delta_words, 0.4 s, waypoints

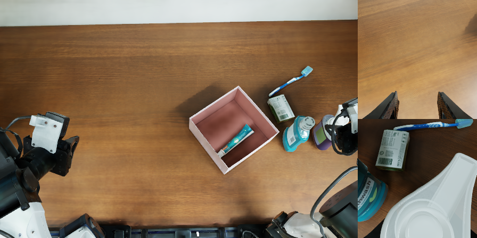R 436 794 298, -27 73 63, 90 -4 43, 43. L -268 670 222, 23 68 70, 95 0 -31, 35. Camera 920, -1 93 37, 100 1 0

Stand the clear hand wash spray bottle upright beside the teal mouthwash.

R left 10 down 8 near 3 tipaway 1 ccw 1 tipleft 3 close 13 L right 0 tipaway 0 open 1
